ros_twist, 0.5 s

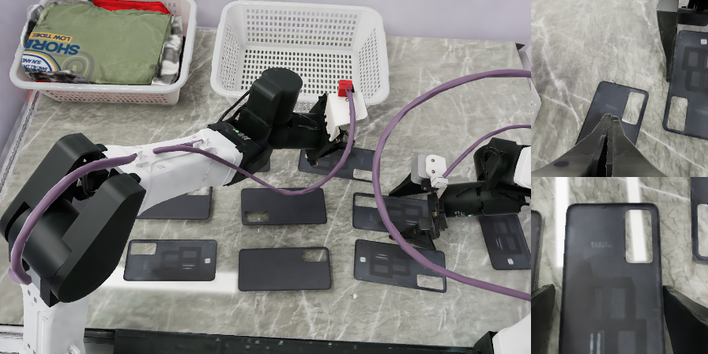R 285 -236 19, 11 88 -46, 99 -12 0, 85. L 376 -136 126, 17 -94 -29, -98 -14 -14, 2. Camera 9 12 702, 46 0 -89, 1 -100 0

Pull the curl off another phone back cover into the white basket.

right_twist: {linear: {x: 0.023, y: -0.003, z: 0.076}, angular: {x: -0.09, y: -0.30, z: 0.01}}
right_gripper: {position: 0.086}
left_twist: {linear: {x: 0.187, y: 0.130, z: 0.072}, angular: {x: 0.05, y: 0.25, z: 0.94}}
left_gripper: {position: 0.000}
